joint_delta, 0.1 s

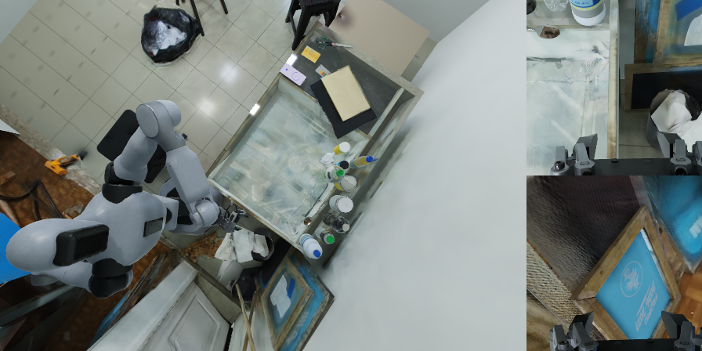R joints -138 88 32 59 113 34 -39, -408 -435 -240, 14 -69 -71, -98 -1 -18, 70. L joints 110 55 -88 -114 -155 31 -43, 487 24 210, 43 -24 -87, -49 -87 0, 62. Camera 565 200 1227, -1 6 -100, 100 8 0

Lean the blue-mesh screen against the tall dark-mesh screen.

done
